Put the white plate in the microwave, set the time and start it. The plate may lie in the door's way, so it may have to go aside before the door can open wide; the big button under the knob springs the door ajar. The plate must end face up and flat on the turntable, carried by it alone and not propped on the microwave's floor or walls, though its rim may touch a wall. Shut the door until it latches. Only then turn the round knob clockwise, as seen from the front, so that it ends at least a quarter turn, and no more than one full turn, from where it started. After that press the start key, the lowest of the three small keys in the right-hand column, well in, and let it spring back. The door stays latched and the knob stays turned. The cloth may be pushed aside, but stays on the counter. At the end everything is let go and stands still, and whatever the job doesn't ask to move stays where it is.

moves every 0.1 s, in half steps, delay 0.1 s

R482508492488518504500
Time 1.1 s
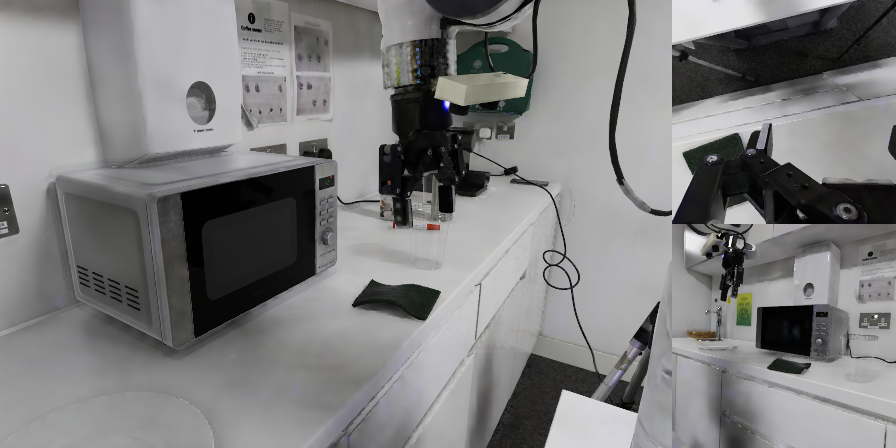C517 R531545389512599494427505432088e628479336

R466518483476538507500
R443528472458564509493
R427534472448582509493
R419536476440592502491
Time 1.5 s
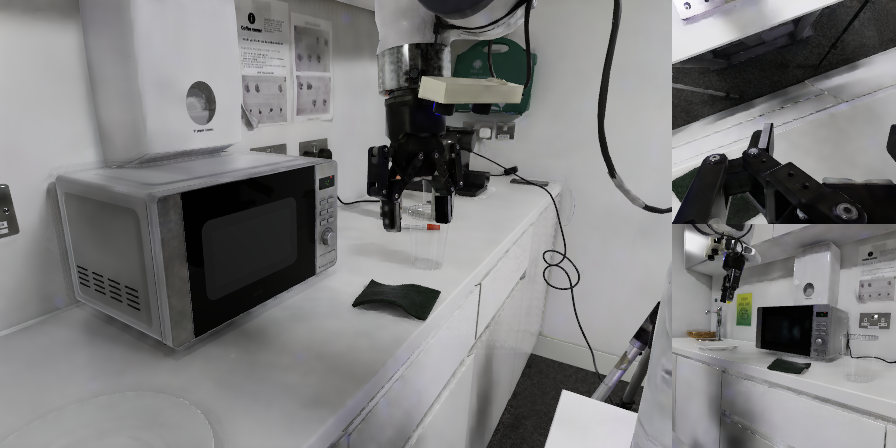C517 R526547384506598480416494446083e626478337

R417536476438596496500
R419534476438598488493
R421532474436598484500
R425530472437596478493
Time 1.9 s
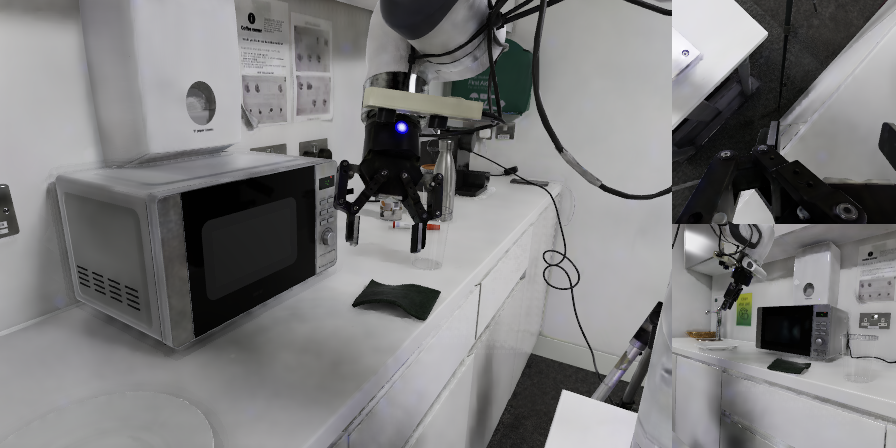C517 R513552379489585448401487500072e617475343

R427528474437596472500
R431528474437594468494
R433530474437592464500
R435534474435590460493
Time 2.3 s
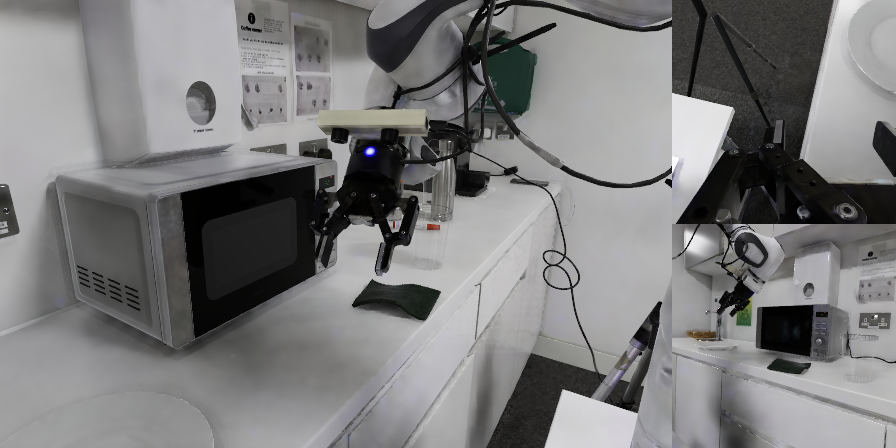C517 R503556374474570433409505540067e611474347

R437536476433590458500
R437542476433588454494
R439546476433586452500
R441552474433584450494
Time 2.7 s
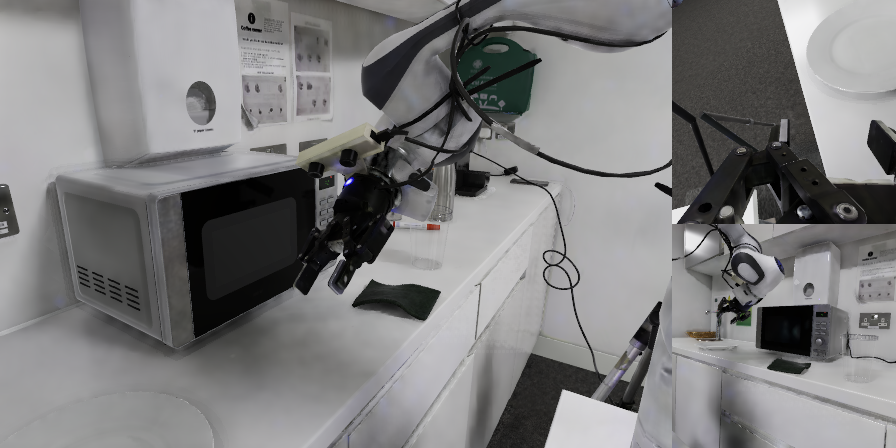C517 R493561370456553428437539567060e607474350

R441554474431582448500
R443560474429580448494
R443564474429578448500
R443570474429576448494
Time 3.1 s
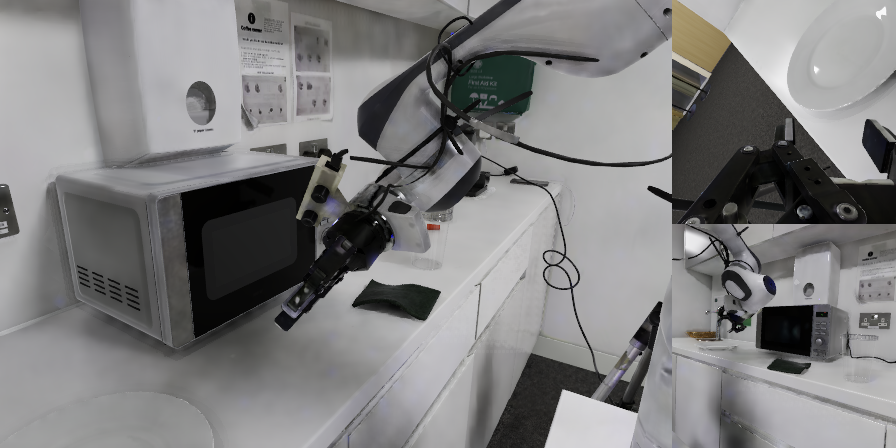C517 R482569366436540434485577562053e603473352

R443572474429576446500
R451566477435566452500
R459558481443558458500
R474538489463538471500
